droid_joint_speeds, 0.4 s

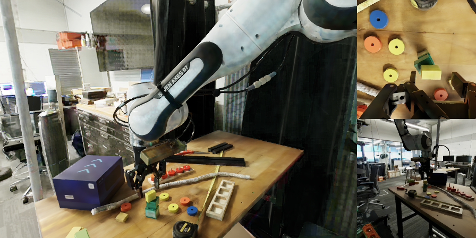R joints 5 16 13 -118 -3 133 20, 563 176 98, -1 1 -100, 0 100 1, 55. Camera 93 461 471, 71 -65 -25, -68 -73 -5

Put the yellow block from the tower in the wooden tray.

[-0.03, 0.00, 0.03, 0.00, -0.01, 0.00, 0.01, 0.31]
